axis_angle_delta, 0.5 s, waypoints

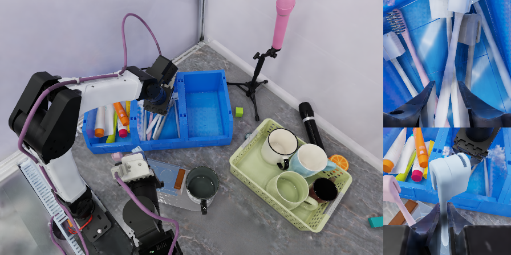R 206 245 174, 49 86 -10, 87 -49 7, 7. L 372 398 38, 32 26 -91, 48 -87 -8, 22. Camera 145 -3 767, 32 33 -89, 73 -69 0

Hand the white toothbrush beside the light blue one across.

right position: -0.4 -0.1 -2.4; rotation: 0.90 -0.22 0.36 1.0; gripper: 0.0
left position: -0.4 -0.2 -1.1; rotation: -0.82 0.38 0.43 0.6; gripper: 2.3
